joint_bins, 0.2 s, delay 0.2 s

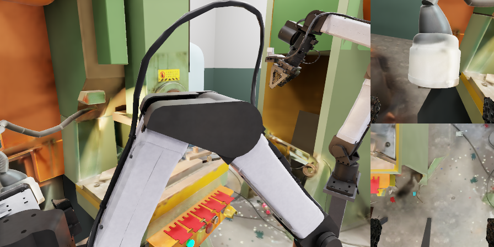R joints -13 76 99 -85 -7 -12, 271 -270 310, 47 1 -88, 1 -100 -1, 94. L joints 57 131 66 61 65 -6, 396 565 111, 99 -13 -2, -13 -97 19, 94. Camera -42 617 384, 65 -71 -26, -74 -67 0

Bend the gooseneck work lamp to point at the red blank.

128 128 128 128 128 128 255 128 133 132 134 128 124 255
